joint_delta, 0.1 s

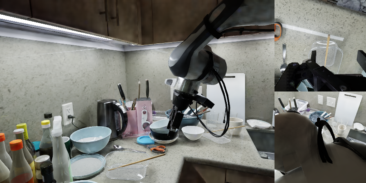R joints 1 10 -6 -123 28 142 -70, 610 -12 183, 22 25 -94, -71 71 2, 75. Camera 171 472 448, 79 -60 -15, -61 -79 -5

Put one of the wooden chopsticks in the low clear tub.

R501503502501498506505499
